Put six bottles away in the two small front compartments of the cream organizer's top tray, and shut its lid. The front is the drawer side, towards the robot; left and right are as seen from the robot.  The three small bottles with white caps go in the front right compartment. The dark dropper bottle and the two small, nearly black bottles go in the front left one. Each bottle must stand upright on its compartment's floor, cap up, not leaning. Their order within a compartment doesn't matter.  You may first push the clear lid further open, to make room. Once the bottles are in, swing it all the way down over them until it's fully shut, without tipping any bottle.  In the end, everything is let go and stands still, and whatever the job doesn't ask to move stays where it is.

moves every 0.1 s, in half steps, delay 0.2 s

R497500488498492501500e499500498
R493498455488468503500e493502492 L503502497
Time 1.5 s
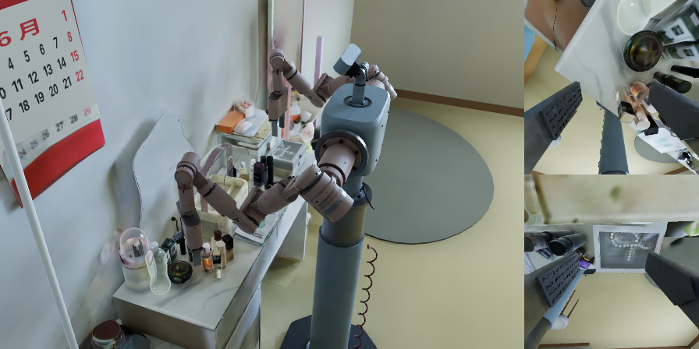C535 R520779745503600501539498592082e566743757 L442793553500600502463499593082e490759558

R492494415479440506500e488504486 L503504497
R495490381471418509500e484504481
R506482360468404511500e478504477
R521474354464400512500e477502475
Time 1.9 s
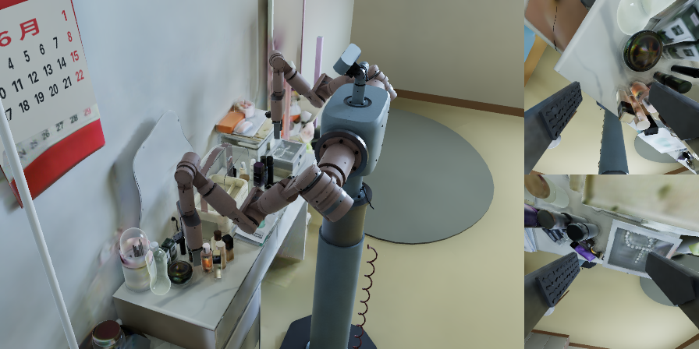C535 R519777731502599489499511599082e564743755 L442793553500600502463499593082e490759558

R533470362462402513500e479502476
R538468381467414513500e480502478
R536470408472434511500e484502481
R525480445483460507500e490502487
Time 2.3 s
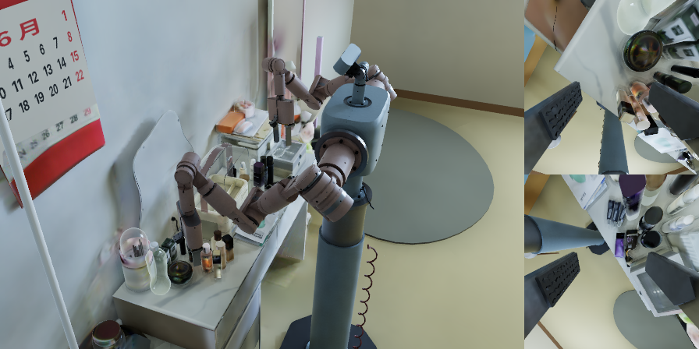C535 R525772703509594468434529569082e561744751 L442793553500600502463499593082e490759558

R508492477493486503500e495502493
R499498492
R499500496
hold
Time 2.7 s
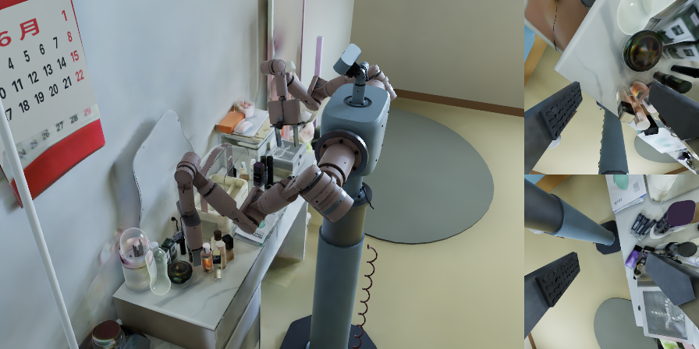C535 R528769696512592463422532554082e559744750 L442793553500600501463499593082e490759558

hold
R499500496
hold
R498498494500496500500e494498496
R488496481500488506500e485492489
R475494465503478512500e473484481
R466492449505466517500e461472473
R459490435507454523500e452462466
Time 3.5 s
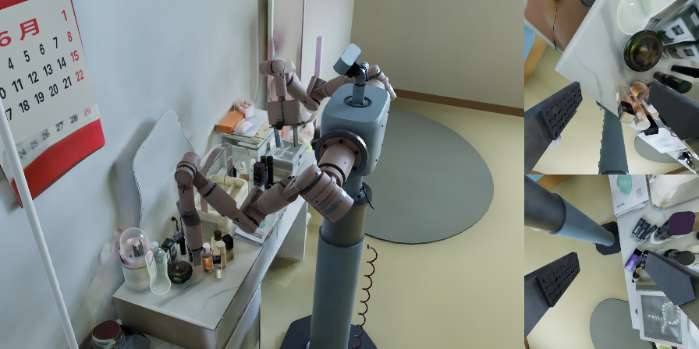C535 R526769693512592463418529548082e556743748 L442793553500600501463499593082e490759558

R455490426509446529500e444454458
R452490418513440533500e441444450
R449490417519434536500e439434445
R450492419525430535500e440424438
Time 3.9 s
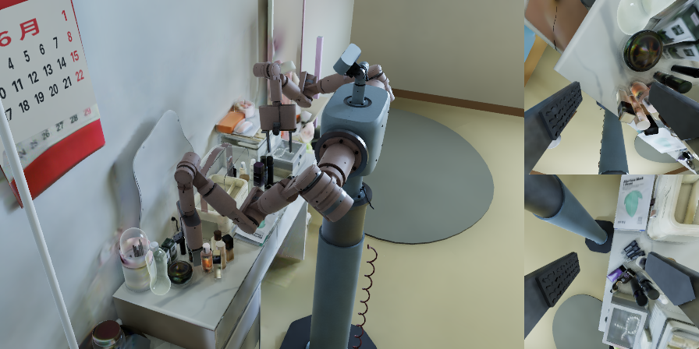C535 R518767679506596472402511517082e547735740 L442793553500600501463499593082e490759558

R450494423529428536500e445420434
R451494431535426538500e453416433
R450496440537428537500e460416434
R447496450539430534500e469416435
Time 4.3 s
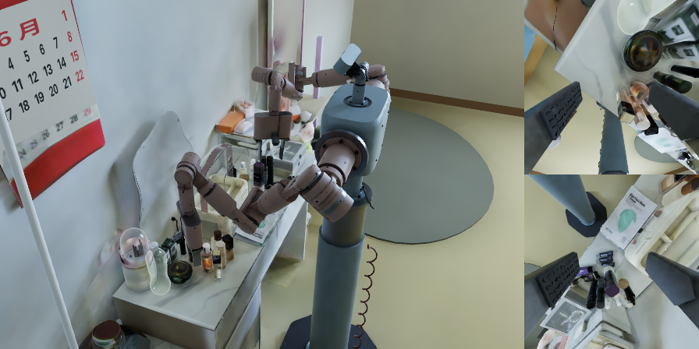C535 R507766663491599490407488464082e536720728 L442793553500600501463499593082e490759558

R448494463541436533500e476420436
R451492470540442529500e484428440
R454492478538450525500e489438446
R461490483534460521500e494448453
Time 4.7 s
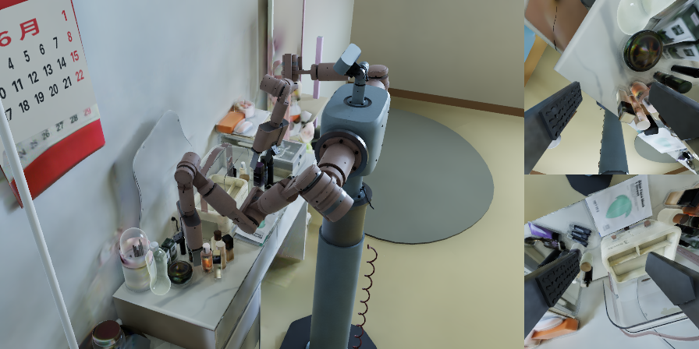C535 R497766654468595507441486421082e530704716 L442793553500600501463499593082e490759558

R472490490526472515500e497462467
R483494494515484509500e499478481
R493498499505494502500e500490494
hold
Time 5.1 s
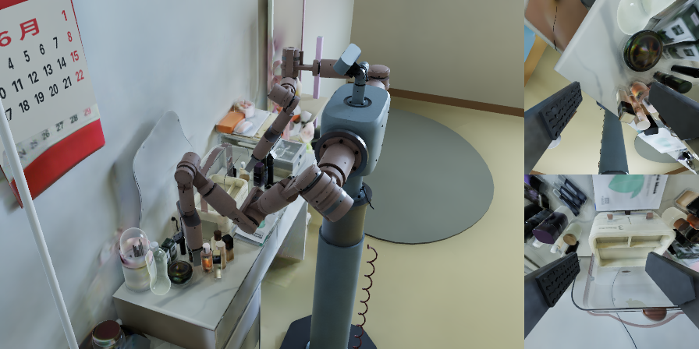C535 R490764651454587517465499406082e528695708 L442793553500600501463499593082e490759558

hold
hold
hold
R476486505501498502460
R454472510501498502460
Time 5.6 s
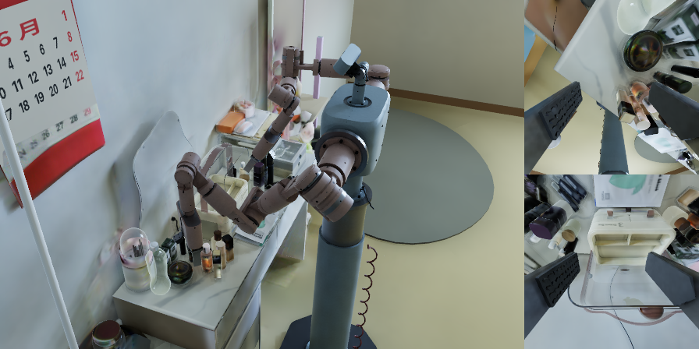C535 R489764651452586517466500406082e528693707 L442793553500600501463499593082e490759558

R459470510500502500477
R473474509498502501489
R480478508498500501495
R480480508
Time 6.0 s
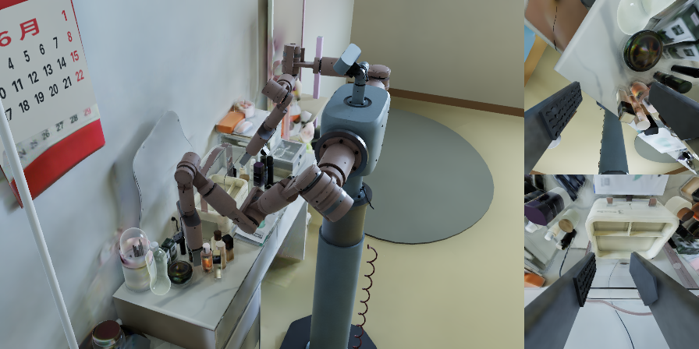C535 R482759653452586518467501406039e529691708 L442793553500600501463499593082e490759558

R480480508
R479482506
R477484507
R475484508
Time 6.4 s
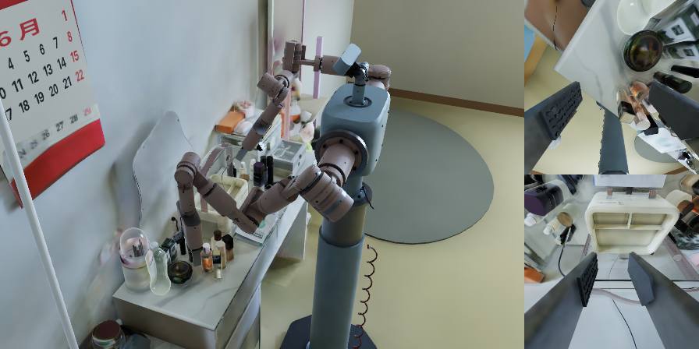C535 R478756654452586517467500405036e529689709 L442793553500600501463499593082e490759558

R483488507
R491494504
R494498502
R496498501
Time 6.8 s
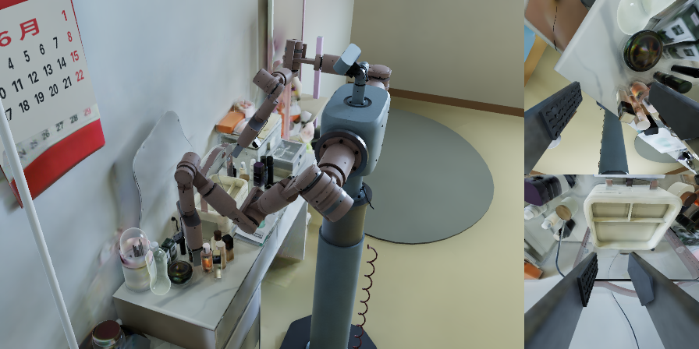C535 R475753655452586517467500406036e529687710 L442793553500600501463499593082e490759558

R507488497
R519478493
R530464490
R538454487
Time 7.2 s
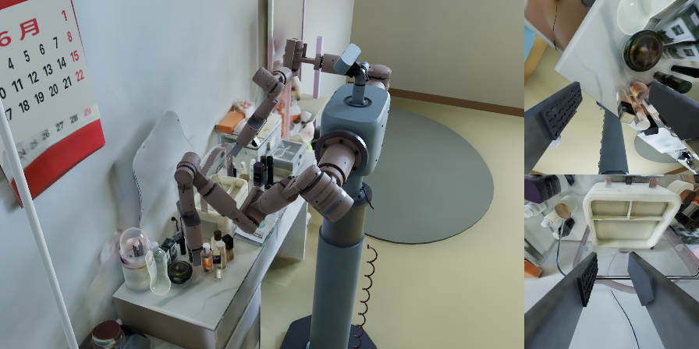C535 R475751655452586517467500406036e529686709 L442793553500600501463499593082e490759558

R522470491
R507490495
hold
hold
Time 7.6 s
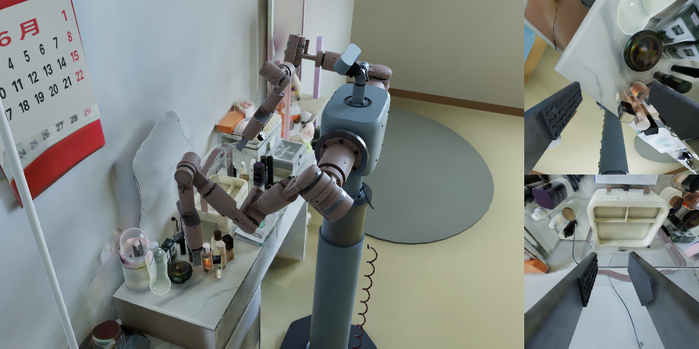C535 R480744654451586517467500406036e530682708 L442793553500600501463499593082e490759558

R496492510498510501500e498504501
R484474541490534502500e497518510
R479460582478562500500e496536521
R488462615473582498500e496548532
R506474627475588493500e498548531
